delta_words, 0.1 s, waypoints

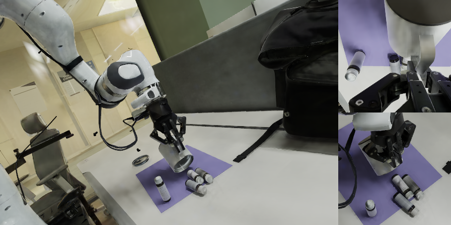R -71 255 649, 10 97 -24, 92 0 39, 15. Camera 364, -8 20 98, 92 38 0

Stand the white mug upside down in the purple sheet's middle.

R left 6 down 11 away 2 tipaway 8 tipleft 3 close 15
